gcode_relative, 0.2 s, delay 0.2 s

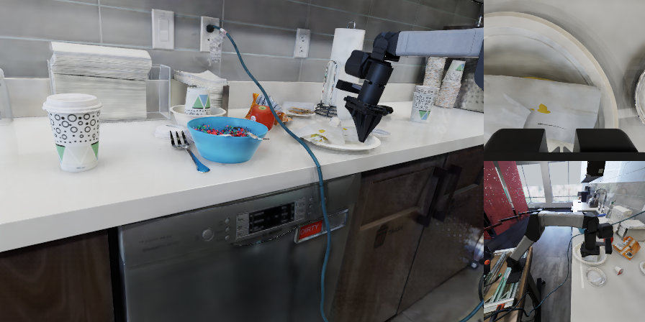R 451 -45 23, 18 9 -98, -45 -88 -16, 4. Camera 133 801 234, 63 -70 -35, -72 -69 8

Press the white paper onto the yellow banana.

G91 G1 X0.1 Y0.0 Z-3.2 A-0.2 B0.2 C0.0 S5.7
